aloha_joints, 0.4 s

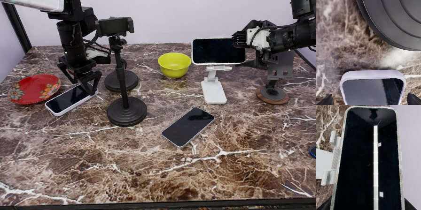R joints 19 93 52 5 -27 -79, 402 -207 138, 57 63 -53, 68 1 73, 76. L joints -19 132 107 -68 -1 24, 406 259 29, -6 3 -100, -69 -72 2, 94. Camera -157 32 435, 75 -1 -66, -2 -100 -1
[-0.337, 2.311, 1.870, -1.192, -0.023, 0.425, 0.99, 0.330, 1.630, 0.901, 0.084, -0.469, -1.386, 0.81]

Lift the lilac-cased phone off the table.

[-0.351, 2.324, 1.843, -1.162, -0.051, 0.400, 1.00, 0.335, 1.629, 0.831, 0.180, -0.474, -1.387, 0.65]
